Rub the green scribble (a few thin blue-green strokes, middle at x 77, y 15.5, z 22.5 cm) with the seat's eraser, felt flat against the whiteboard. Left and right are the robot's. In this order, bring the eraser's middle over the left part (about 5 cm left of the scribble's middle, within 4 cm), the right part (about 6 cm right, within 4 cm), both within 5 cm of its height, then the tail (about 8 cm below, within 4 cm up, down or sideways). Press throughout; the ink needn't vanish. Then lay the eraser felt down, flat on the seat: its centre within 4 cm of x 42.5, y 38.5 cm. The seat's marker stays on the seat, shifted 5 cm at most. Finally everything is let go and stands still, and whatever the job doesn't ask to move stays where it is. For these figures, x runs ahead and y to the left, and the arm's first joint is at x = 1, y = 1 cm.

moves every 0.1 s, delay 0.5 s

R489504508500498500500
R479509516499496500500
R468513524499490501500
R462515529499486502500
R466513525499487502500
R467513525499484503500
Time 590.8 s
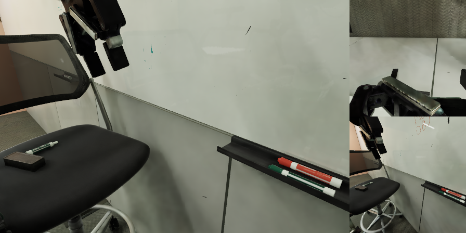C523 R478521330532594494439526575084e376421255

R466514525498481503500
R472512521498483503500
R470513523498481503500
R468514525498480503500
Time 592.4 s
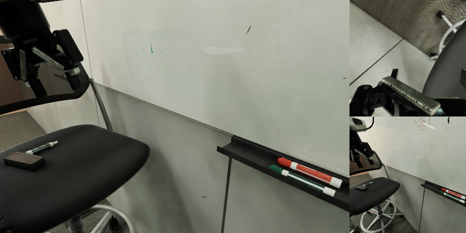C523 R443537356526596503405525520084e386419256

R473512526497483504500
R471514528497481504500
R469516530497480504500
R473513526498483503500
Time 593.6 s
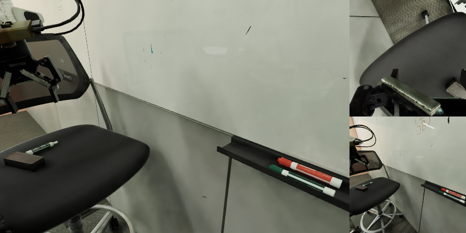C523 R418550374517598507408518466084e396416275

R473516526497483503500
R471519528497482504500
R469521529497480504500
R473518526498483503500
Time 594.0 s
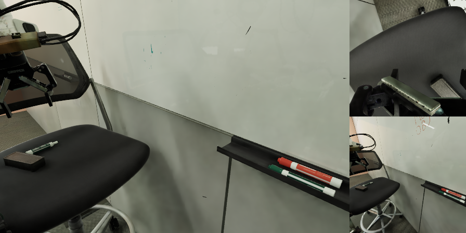C523 R410555379513599507415515450084e398417284

R471520527497482504500
R469522529497480504500
R474519526498482503500
R473522528498481503500
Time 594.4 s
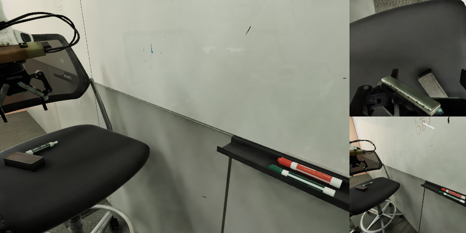C523 R402560385510599506425511434084e399418293

R472525528498480503500
R476521525498482502500
R475525526498481502500
R476525526498481502500
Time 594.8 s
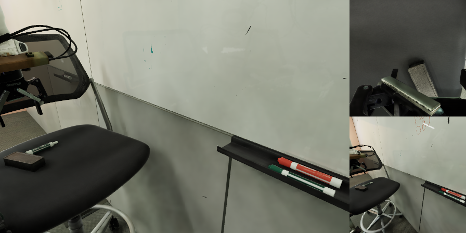C523 R394566391506600504438507422084e400421303

R478524525498482502500
R481523523499486502500
R484521521499489502500
R487518518500492501500
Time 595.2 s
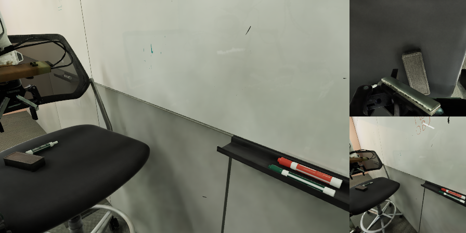C523 R387572395503600502450504413084e401425312

R489514517500493501500
R491511515501494500500
R492509513501495500500
R493508512501496500500
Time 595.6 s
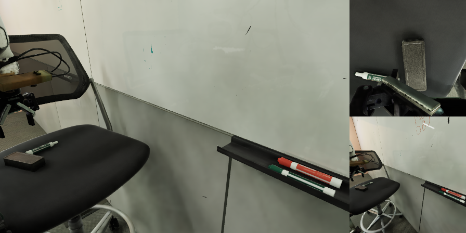C523 R381579400501600500465500406084e402431321

R494507512501496500500
R495507512501496500500
R496505511501496500500
R498503510501497500500
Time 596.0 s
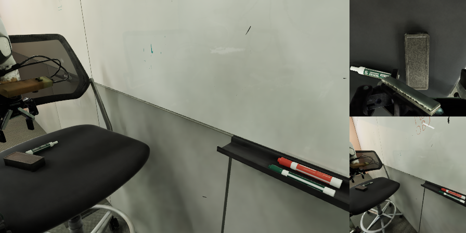C523 R378584403500600499469499405084e402435326

R499501509501497500500
R499500508
R500499507
R500499507
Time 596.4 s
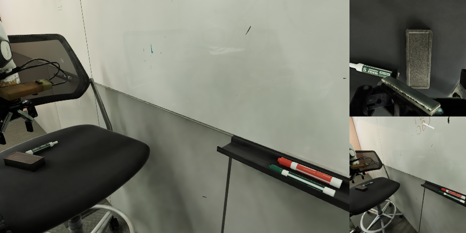C523 R376586404500600499471499404084e402436328

R500499506
R500500504
hold
hold
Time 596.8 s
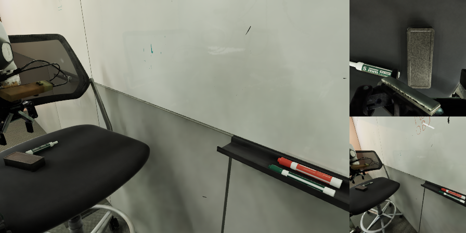C523 R376586405499600499472499404084e402437329

hold
hold
hold
hold
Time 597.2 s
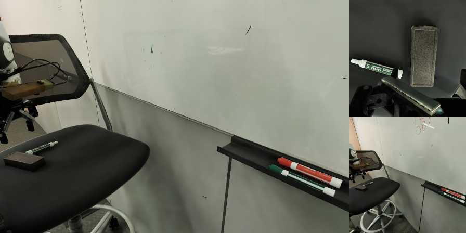C523 R376586406499600500473499404084e402438329

R499512498
R498525496
R498536496
R498541497
R498538500
R498529502501503500500
R499522504501503500500
R499517504501503499500
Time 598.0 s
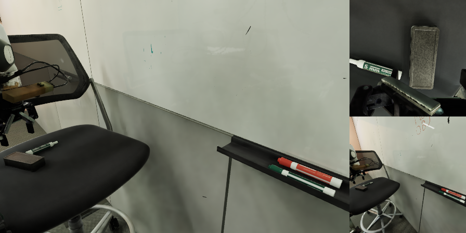C523 R375591405500600499475499403084e402440331

R499514504501503499500
R499512503501503499500
R499511502501503500500
R499511502501504500500
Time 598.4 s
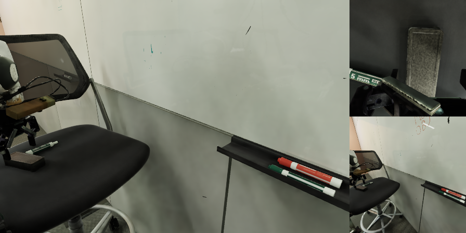C523 R375600404499600499476499403084e401445336

R500511502501504500500
R500510502501503500500
R500507502501503500500
R500504502501503500500
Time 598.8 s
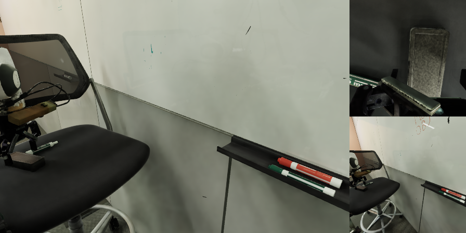C523 R375604404500600499476499403084e401449339

R500502502501503500500
R500501501501503499500
R499500501501503499500
hold
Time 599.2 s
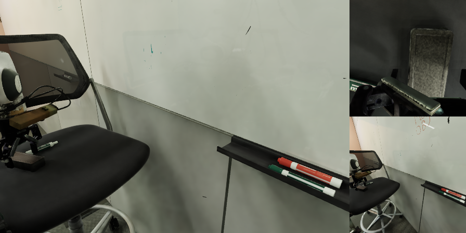C523 R375607405500600499476499403084e400451340

hold
hold
hold
hold
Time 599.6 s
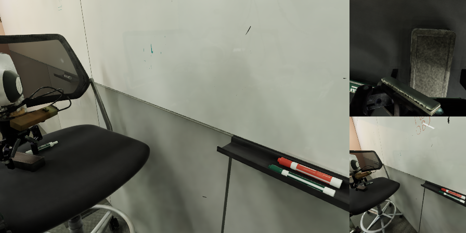C523 R375608405500600500475500403084e400451341

hold
hold
hold
R500500500500500500460
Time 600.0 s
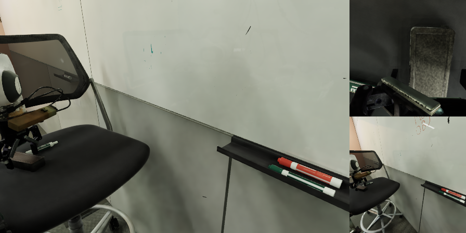C523 R375608405500600500473500404084e400451341

R500500500500500500460
R500500500500500500460
R500500500500500500460
R500500500500500500460
R500500500500500500460
R500500499500500500460
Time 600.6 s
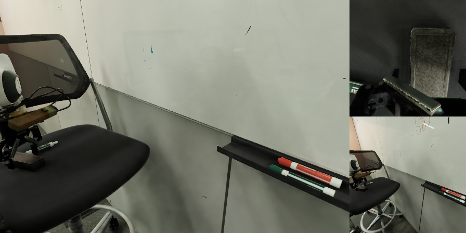C523 R375608405500600500473500404072e400451341

R500500499500500500460
R500500499500500500460
hold
hold
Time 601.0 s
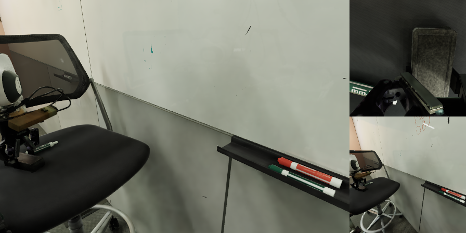C523 R375608405500600500473500404050e400451341

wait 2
R501487500
R502475501
R509454504503502498490
R516436505506504495490
R526428505510507490490
R534426503513508485490
R539431503516510483490
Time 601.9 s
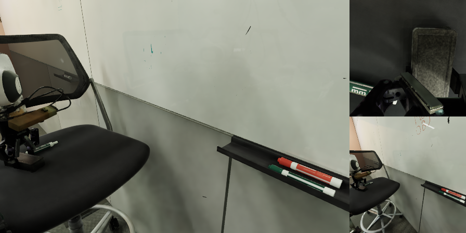C523 R375607406500600501473501404050e400450339

R539435503517510483490
R540440506518510483490
R542445509519510484490
R545449512519509484490
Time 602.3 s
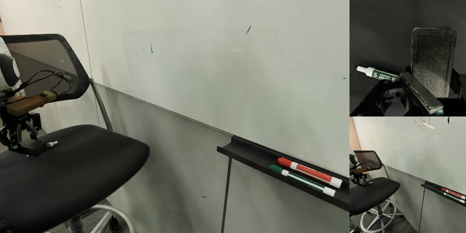C523 R379594411505599509470511405050e398443334

R548451514519509484490
R551453516519509484490
R551453519520509483490
R552453523522508483490
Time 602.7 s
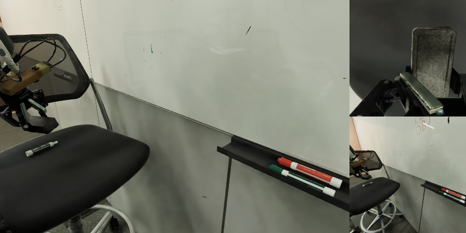C523 R391576416525593527466534412050e392433323

R551454526523507483490
R547458526521505485490
R544462525520505487490
R537468522517504489490
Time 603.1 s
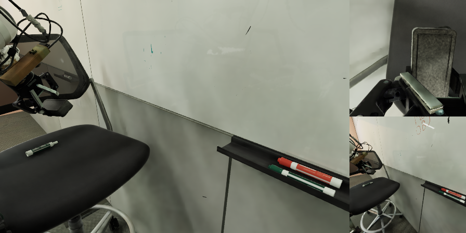C523 R407562422543579544467559426050e391429317

R536470521517504489490
R537471522517503489490
R535475521516503490490
R537477523517503490490
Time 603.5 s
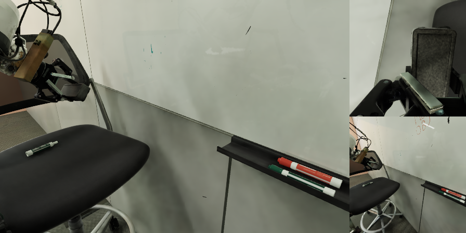C523 R421550429556560556474578442050e391428315

R539478524517503489490
R537480523516503490490
R538481524516503490490
R540481525517503490490
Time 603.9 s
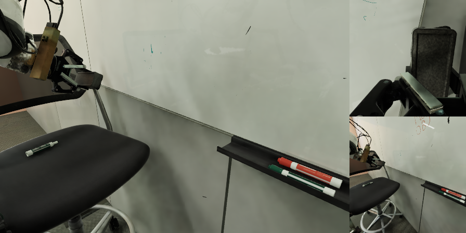C523 R431542435563544564481589457050e391428316

R538482525516502491490
R539483525516502492490
R539483525516502492490
R538483524515503492490
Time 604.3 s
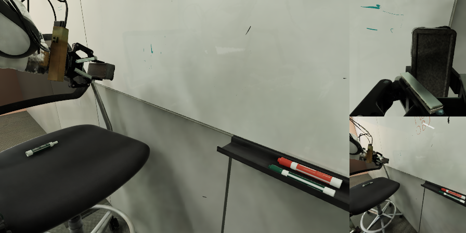C523 R440536440567529568488595472050e391430318

R531488520511502494490
R526491518507502495490
R522492516504501497490
R521491515503502497490
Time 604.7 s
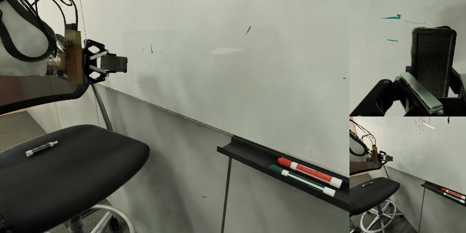C523 R450529446570512571495599488050e391433323

R520492513502501498490
R518495511
R516497509
R515499508
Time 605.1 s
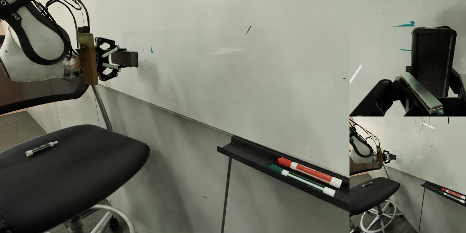C523 R459525451571501571500600499050e391437328

R514499508
R514499508
R512500507
R510502505
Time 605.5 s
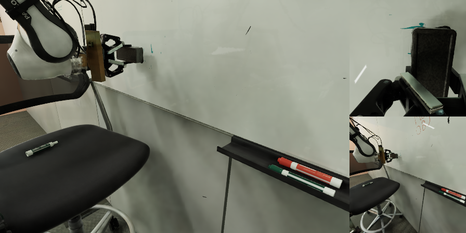C523 R463522454571498571501600501050e392439329

R509503504
R507503503
R507503503
R507503502
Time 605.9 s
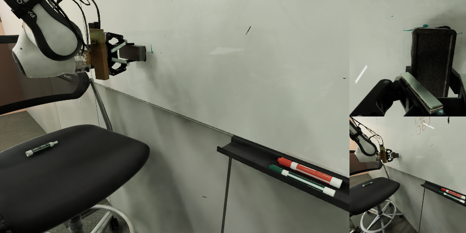C523 R465521455571498571501600502050e393439330

R506503502
R504502502
R501501502
hold
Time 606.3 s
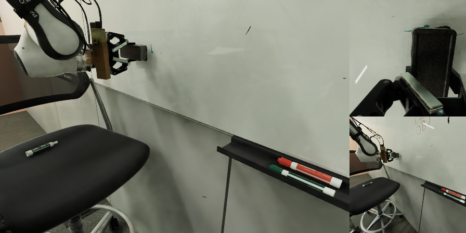C523 R465521456571498571501600502050e393439330

R498500500
hold
hold
hold
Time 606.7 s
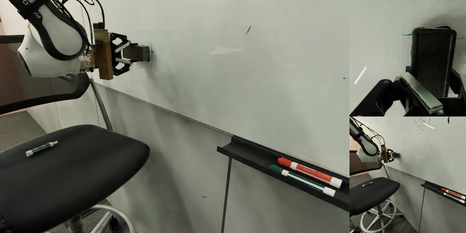C523 R467522456571498570501600501050e394440331

hold
hold
hold
hold
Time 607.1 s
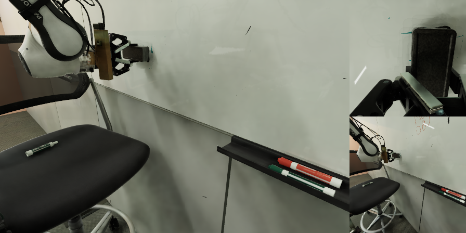C523 R467522457571499570501600501050e394440331

R505498505
R510497511
R516497515
R519499518
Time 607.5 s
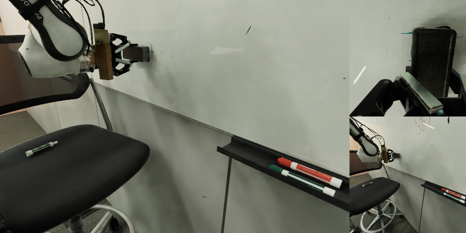C523 R467522457571499570501600501050e394440331

R520501511
R519502504
R524501493
R533501484
R543500474
R553500463502503501490
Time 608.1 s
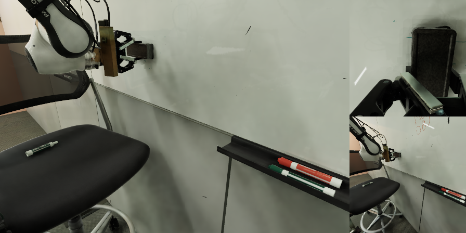C523 R471520459572498570501600501050e396441332

R561498454503504502490
R566496450503505502490
R557493459504505502490
R548491468504506502490
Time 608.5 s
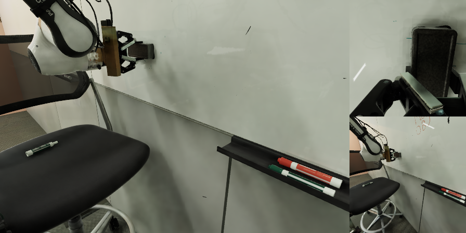C523 R472520459569498572503600499050e397441332

R549489468505506501490
R553490463505505501490
R550490467505505501490
R552492465505505501490
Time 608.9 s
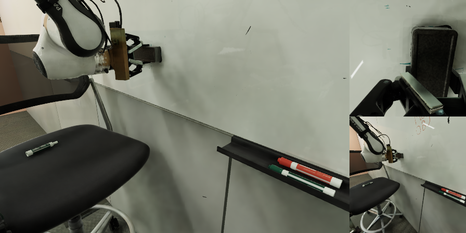C523 R480523450568500573503600497050e400438329

R552493465505505501490
R549499468505505501490
R546505472505505501490
R537512482505505501490
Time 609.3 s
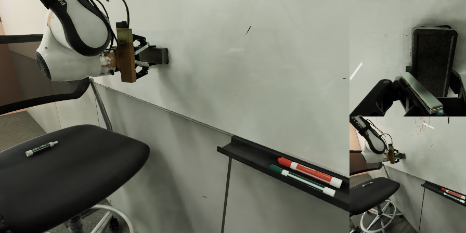C523 R486523444568501573503600497050e402436327

R528519491505505501490
R515525505505504500490e494526528
R505533515504504501490e491532533
R505531515503504501490
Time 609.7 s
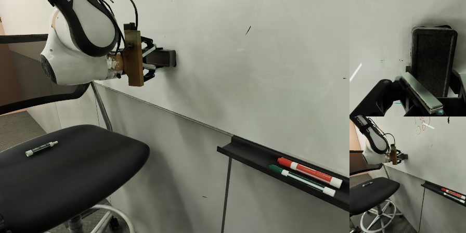C523 R492525438569501573502600497050e404436327

R497532524503503501490
R491531530503502501490
R492525529503501500490
R488524533503501500490
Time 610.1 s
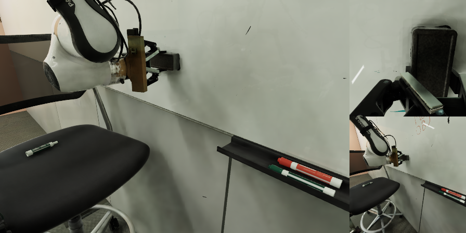C523 R493528437570499571503600499050e405438329

R485523535503501499490
R488518532503501499490
R487516532502500498490
R489513530502500497490
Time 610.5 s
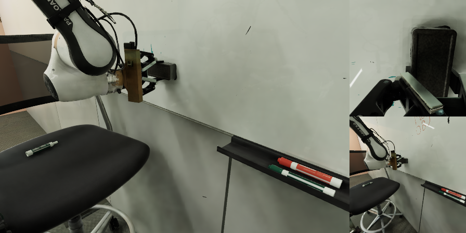C523 R490536440571500570501600499050e403442334

R490511527502501497490
R490507519502501498490
R490504512502501498490
R492501506502501498490
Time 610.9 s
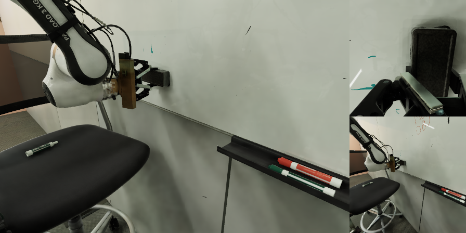C523 R484543447571501570500600500050e401448339

R493500501502501498490
R493500497502502498490
R493501495501502498490
R492502492501502498490
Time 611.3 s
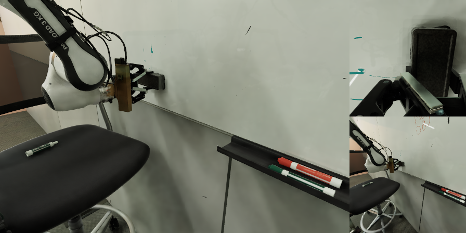C523 R480546451571500571500600500050e399452341

R492502491501502498490
R494501491502503498490
R497500491502503499490
R499500492501503499490
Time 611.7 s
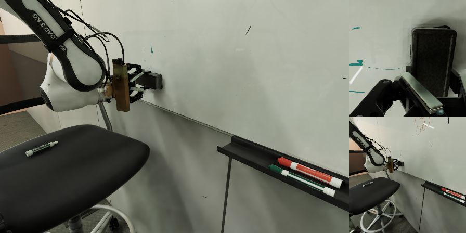C523 R478546452570500571500600500050e398452341

R500499493
R500499493
R500499493
R499499494
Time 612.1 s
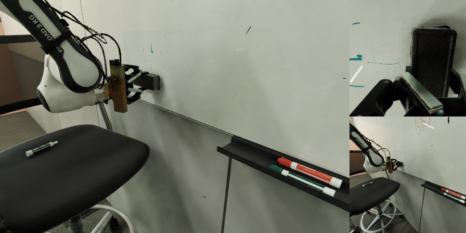C523 R476546452570500571501600500050e398452341

R499499496
R500499497
R501498499
R502498500
